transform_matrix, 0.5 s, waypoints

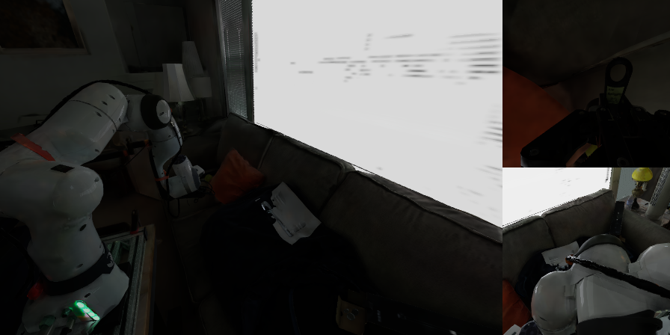R 309 596 276, 17 40 -90, -95 32 -4, 18. Camera 282 -447 969, 29 84 -46, 94 -34 -2
matrix: -0.268 -0.948 0.174 0.309 -0.862 0.316 0.396 0.596 -0.430 -0.044 -0.902 0.276; gripper: 0.018

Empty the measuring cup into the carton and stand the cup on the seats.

matrix: -0.175 -0.970 0.166 0.294 -0.887 0.229 0.401 0.654 -0.427 -0.076 -0.901 0.222; gripper: 0.000
